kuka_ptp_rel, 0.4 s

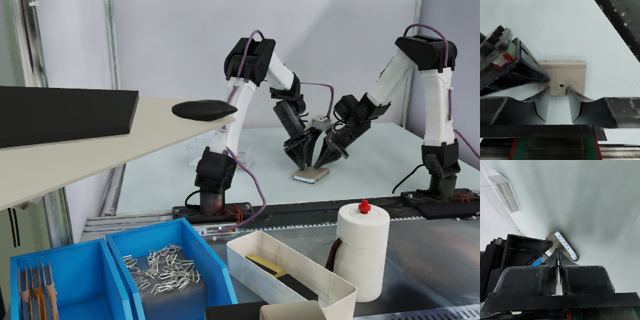R joints 27 102 44 0 -34 49, 255 -45 29, 15 70 -69, -15 -68 -72, 0. L joints -40 121 87 -59 39 94, 243 -4 38, -44 -46 -77, -73 68 0, 37. Camera -1033 393 534, 93 -14 -35, -15 -99 0

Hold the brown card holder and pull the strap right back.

R: PTP_REL {A1 0.13, A2 -0.08, A3 0.02, A4 -0.18, A5 0.13, A6 0.15}
L: PTP_REL {A1 -0.02, A2 -0.01, A3 -0.12, A4 0.13, A5 0.00, A6 -0.04}
L: GRIP(35.6)
